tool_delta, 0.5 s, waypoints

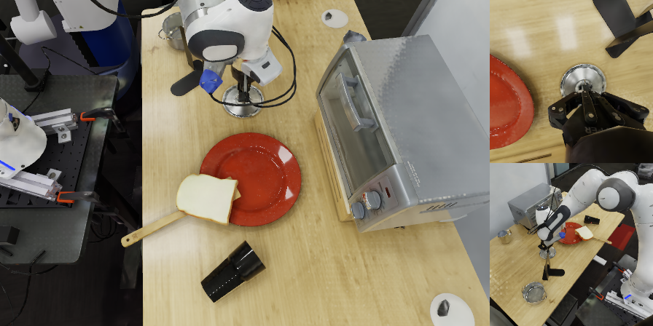R -3 723 566, -7 99 11, 5 -10 99, 3. Camera 747, 0 90 44, 100 0 0

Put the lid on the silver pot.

R518578457503504460497
